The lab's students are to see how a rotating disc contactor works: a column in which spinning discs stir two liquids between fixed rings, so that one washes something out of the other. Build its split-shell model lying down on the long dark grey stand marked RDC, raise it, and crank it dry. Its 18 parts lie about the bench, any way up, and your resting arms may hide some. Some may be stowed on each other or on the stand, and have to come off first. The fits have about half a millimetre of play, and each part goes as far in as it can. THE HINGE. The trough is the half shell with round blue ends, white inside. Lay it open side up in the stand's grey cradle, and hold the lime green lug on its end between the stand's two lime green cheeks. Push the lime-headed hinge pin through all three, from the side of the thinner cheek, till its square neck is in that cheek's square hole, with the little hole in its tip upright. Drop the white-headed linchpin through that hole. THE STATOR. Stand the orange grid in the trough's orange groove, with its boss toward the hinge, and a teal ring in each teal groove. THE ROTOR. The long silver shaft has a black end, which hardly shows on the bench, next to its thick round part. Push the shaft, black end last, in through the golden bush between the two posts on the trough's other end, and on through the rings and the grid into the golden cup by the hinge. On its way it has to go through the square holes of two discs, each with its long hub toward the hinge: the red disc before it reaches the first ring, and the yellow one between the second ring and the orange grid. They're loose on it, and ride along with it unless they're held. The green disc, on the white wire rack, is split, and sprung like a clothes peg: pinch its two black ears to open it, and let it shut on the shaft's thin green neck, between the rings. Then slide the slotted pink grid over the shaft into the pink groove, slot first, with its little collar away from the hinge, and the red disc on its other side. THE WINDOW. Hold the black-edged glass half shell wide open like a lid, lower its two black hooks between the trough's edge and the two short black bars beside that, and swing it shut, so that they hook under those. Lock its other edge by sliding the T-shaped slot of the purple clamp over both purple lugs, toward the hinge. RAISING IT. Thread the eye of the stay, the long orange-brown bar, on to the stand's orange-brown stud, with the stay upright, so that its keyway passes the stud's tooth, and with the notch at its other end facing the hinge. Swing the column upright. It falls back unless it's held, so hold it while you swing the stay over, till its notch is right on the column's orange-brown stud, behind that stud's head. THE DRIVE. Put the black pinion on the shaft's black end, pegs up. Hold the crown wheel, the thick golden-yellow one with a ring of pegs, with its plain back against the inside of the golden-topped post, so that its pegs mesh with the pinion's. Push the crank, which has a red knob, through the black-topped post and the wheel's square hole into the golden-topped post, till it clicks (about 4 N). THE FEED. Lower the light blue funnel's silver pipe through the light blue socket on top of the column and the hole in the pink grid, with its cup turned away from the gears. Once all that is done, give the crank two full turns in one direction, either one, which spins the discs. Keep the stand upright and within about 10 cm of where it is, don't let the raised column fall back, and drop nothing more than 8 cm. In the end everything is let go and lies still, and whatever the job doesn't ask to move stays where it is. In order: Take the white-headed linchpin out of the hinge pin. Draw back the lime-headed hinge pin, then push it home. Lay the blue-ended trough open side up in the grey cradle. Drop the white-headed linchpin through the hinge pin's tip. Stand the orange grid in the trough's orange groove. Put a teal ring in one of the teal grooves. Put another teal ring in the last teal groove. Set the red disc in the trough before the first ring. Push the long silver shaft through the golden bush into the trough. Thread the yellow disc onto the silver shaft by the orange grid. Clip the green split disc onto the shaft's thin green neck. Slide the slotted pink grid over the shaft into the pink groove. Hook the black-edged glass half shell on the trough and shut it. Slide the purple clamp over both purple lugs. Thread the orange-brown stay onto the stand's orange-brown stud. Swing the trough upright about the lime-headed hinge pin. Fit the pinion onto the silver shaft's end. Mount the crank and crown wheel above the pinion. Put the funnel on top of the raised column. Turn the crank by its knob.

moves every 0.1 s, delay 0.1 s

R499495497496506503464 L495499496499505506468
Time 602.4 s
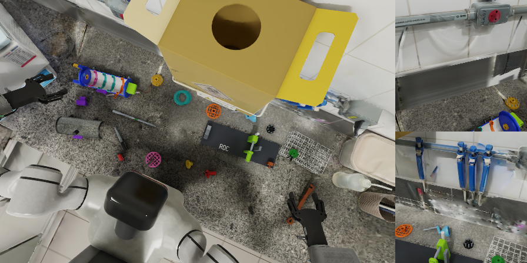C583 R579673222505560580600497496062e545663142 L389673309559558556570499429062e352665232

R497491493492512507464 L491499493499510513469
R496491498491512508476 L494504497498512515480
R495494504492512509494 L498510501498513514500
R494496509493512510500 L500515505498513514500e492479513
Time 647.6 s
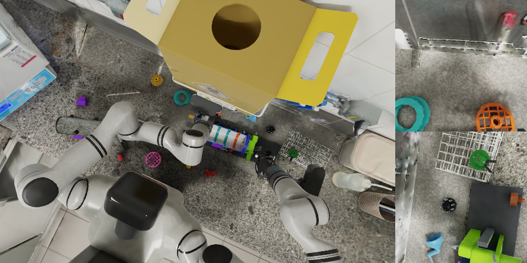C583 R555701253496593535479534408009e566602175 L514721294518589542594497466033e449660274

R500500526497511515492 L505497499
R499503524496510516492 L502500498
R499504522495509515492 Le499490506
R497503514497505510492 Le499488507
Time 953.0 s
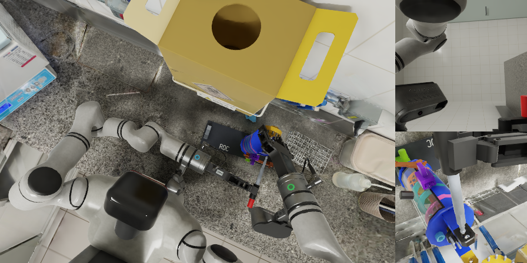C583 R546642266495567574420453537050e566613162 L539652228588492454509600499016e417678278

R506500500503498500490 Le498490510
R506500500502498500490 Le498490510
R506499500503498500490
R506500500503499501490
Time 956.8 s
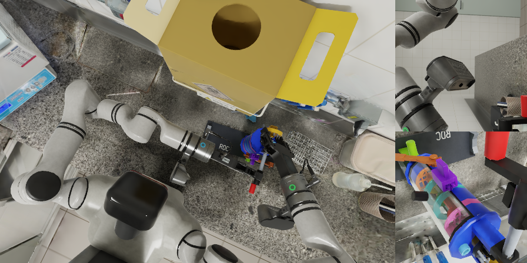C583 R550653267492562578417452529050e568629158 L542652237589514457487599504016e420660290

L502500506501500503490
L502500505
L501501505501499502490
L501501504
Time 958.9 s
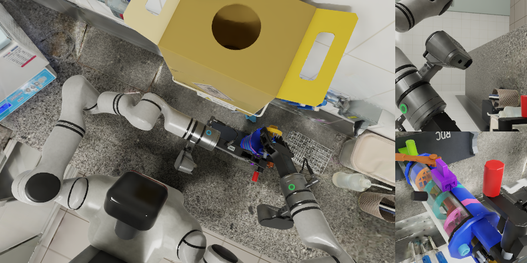C583 R550653267492562578417453529050e568629158 L545653245589519458481598506016e422655292

L501501504
L501501504
L501500502
hold
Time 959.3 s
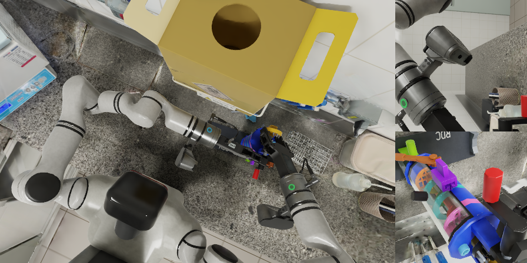C583 R550653267492562578417453529050e568629158 L545653247589519458481598506016e422655292

hold
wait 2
L500500501
L501500503
L501501504
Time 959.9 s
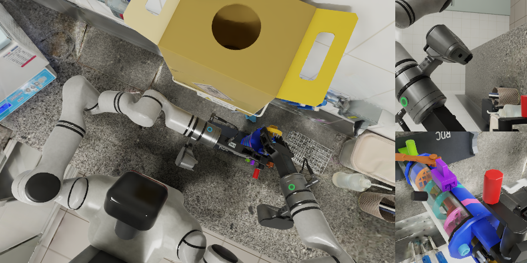C583 R550653267492562578417453529050e568629158 L545652247588519458481598506016e422655292

L501501505500500499490
L502501506
L502501507
L502501508500500499490
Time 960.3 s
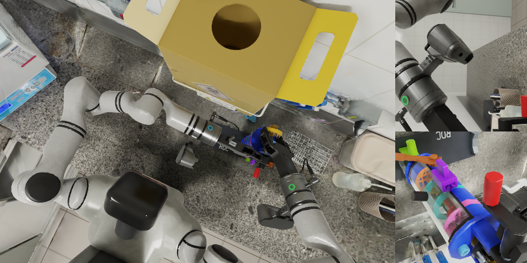C583 R550653267492562578417453529050e568629158 L546652248588518457482598505016e423656291

L502501508
L502501508
L501502506
L501502506
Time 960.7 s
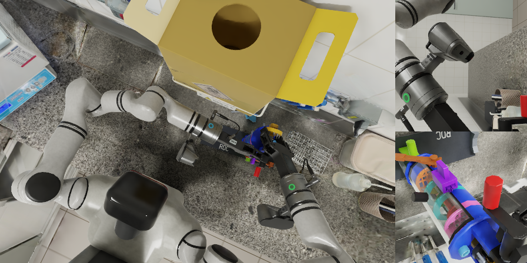C583 R550653267492562578417453529050e568629158 L546652248588517456483598505016e423657291

L501501506
L501501506
L501501504
L501501504
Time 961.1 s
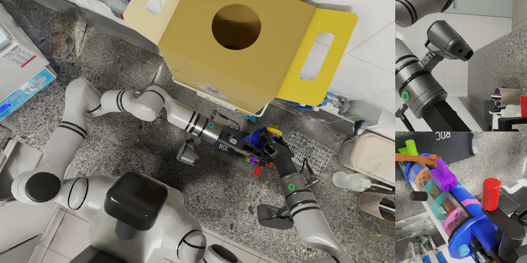C583 R550653267491562578417453529050e568629158 L546652249588518456483598505016e423657291

L501500504
L501500503
L501500503
L501501503
L501501503
L501500503
L501500503
L501501503
R500500500500499500514 L501501503501499500514
R500500500500499500508 L501500503501499500507
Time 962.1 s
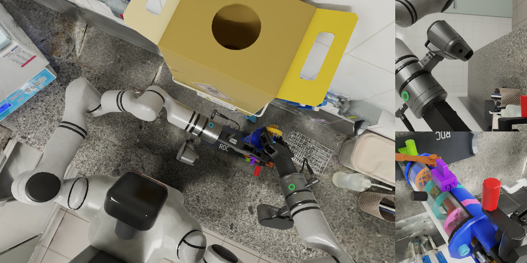C583 R550653267491562578417453529050e568629158 L546652249588518456483598505017e423657291

R500500500500500500506 L500500503
L499499496
L499499496
L499499497
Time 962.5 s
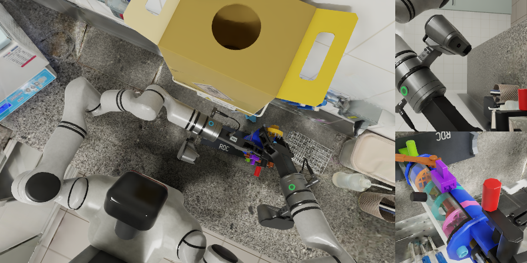C583 R550653267491563577417453529057e568629158 L546653251589518458483598506023e423657291

L499499498
L500500498
hold
R501494494
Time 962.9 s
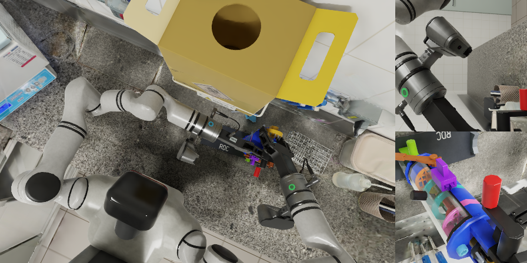C583 R550653267491562578416453528057e568629158 L546653250589518457483598506023e423657291

R502489487
R503484478
R503481473
R502487481
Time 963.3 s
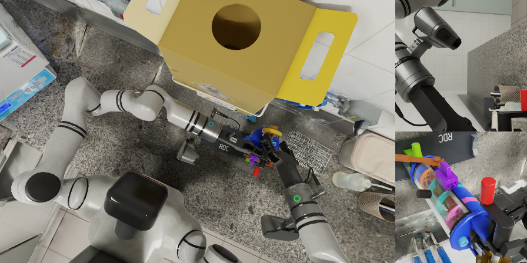C583 R551647260492562578416454528057e566629156 L546653250589518457483598506023e423657291

R500496493 L499500499
R500500498 L499500498
hold
L499500499
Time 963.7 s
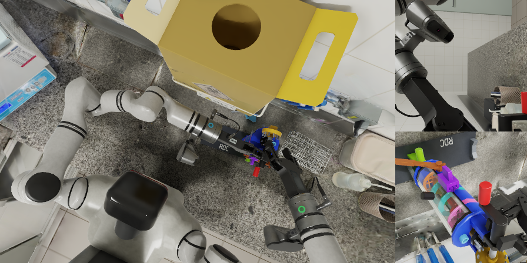C583 R551645257491563578416453528057e566629155 L546653249588518457483598506023e423657291

L493499502
L487498506
L479496512
L473495514
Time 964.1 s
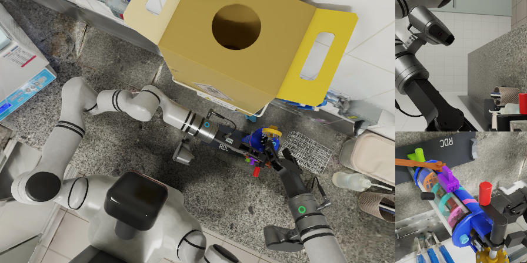C583 R551645257491563578416453528057e566629155 L542652250588518457483598506023e419657291

L469496516498497501500
L467498517496494501500
L478499513498495500500
L479505513494492502500
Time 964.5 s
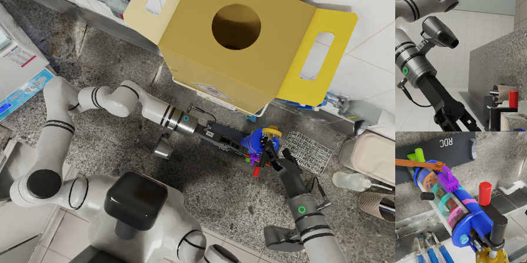C583 R551645257491562578416453528057e566629154 L530650254590517459482598502023e406658292

L472508511489489504500
L470516513489487506500
L473519513488487506500e466511486
L477521512488489506500e472518482
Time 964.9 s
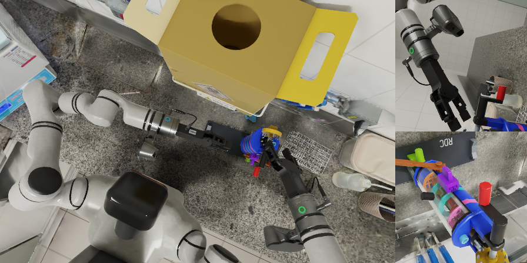C583 R551645257491562578416453528057e566629154 L520654258594517470477596482023e393659290

L480524511486490507500
L483525511486490507500
L484527512486490507500
L487529513486490507500
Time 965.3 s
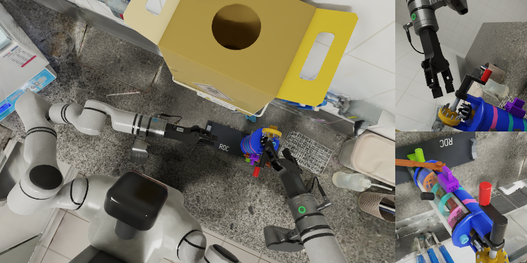C583 R551645257491562578416453528057e566629154 L512663262596521481473587460023e383666283

L489530513485490507500
L492530513485490506500
L493530514485490506500
L496531516485490506500
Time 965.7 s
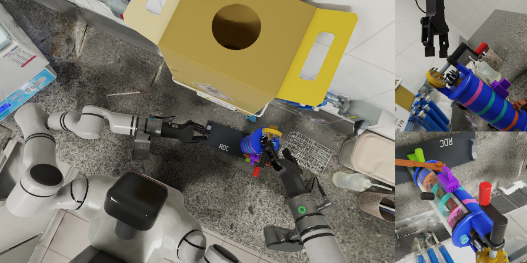C583 R551645257491562578416453528057e566629154 L508675267596527489472573438023e379672276

L498533517485491507500
L500533517486491507500
L502532517486491506500e510518486
L502520510491494503500e508514488
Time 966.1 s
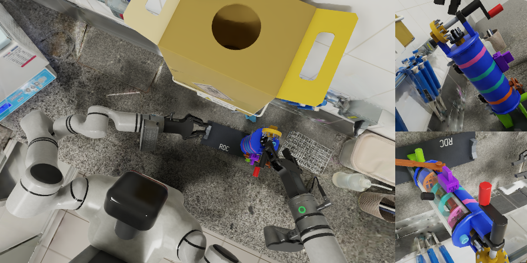C583 R551645257491562578416453528057e566629154 L507688275594535496476556421023e380677271

L504520510491494503500
L506527515489492505500
L504522512491494505500
L507520510491495504500
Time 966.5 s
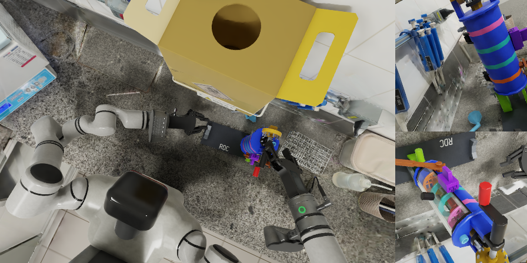C583 R551645257491562578416453528057e566629154 L509698280592540500481542411023e384682268

L509526516489493505500
L508523514491494504500
L510520512492494504500
L512525515490493505500
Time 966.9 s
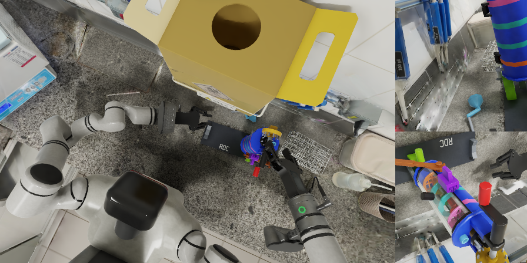C583 R551645257491562578416453528057e566629154 L512708286589546502488528405023e390683268

L512523513492495505500
L514522513492494505500
L516522513491494505500
L515521511492495505500
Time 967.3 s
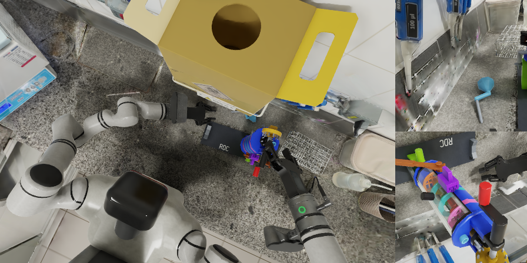C583 R551645257491562578416453528057e566629154 L517718292585553504495515401023e398685270

L510512506495497503500
L509509503496498503500
L509510504495498504500
L509510503496498504500
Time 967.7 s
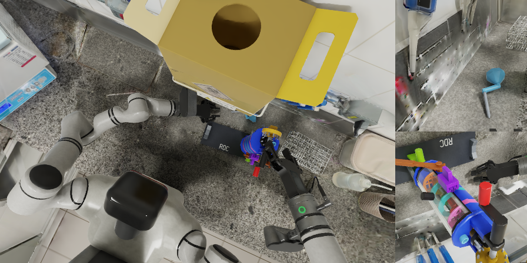C583 R551645257491562578416453528057e566629154 L521724295582558504500507400023e405684272

L508507502497499503500
L506506502498499502500e506491511
L505505502498499502500e503491511
L502504505
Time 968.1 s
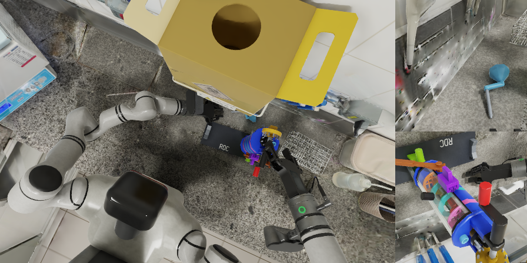C583 R551645257491562578416453528057e566629154 L525727296579561502502502400023e409682275

L503503504499499501500
L503503502498499501500
L504503501498499501500
L503503501e503493507
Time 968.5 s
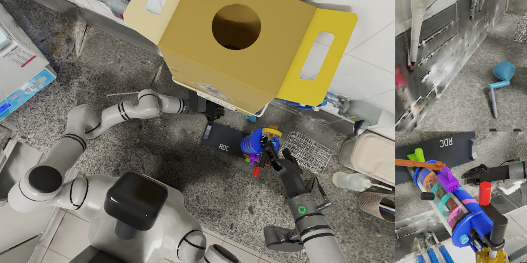C583 R551645257491562578416453528057e566629154 L526729297578563502503500400023e411680277

Le501494506
L499499503
L498500503
L499500502
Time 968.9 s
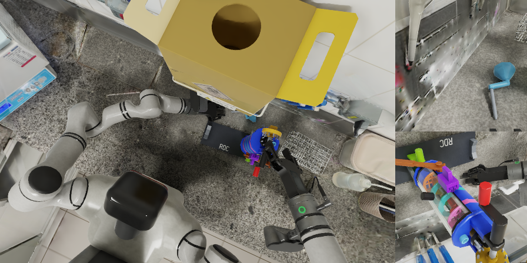C583 R551645257491562578416453528057e566629154 L527729297578563502503500400023e412679278

L499501502
hold
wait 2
L514496501
L527491501
